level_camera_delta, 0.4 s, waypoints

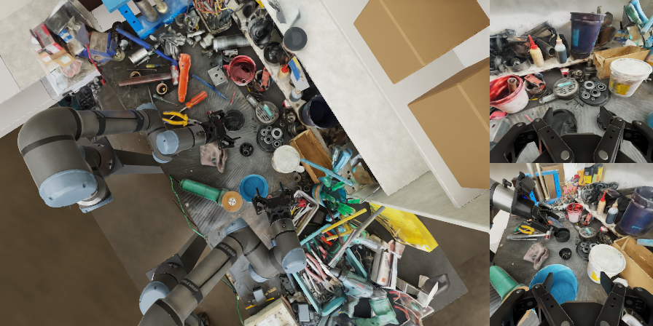R 74 1076 -53, -21 66 72, 97 6 23, 87. L -51 1134 180, 74 62 27, 31 5 -95, 88. Camera 1261, -1 100 3, 100 1 0

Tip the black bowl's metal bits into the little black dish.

R500500500500500500501 L501496501500500499500
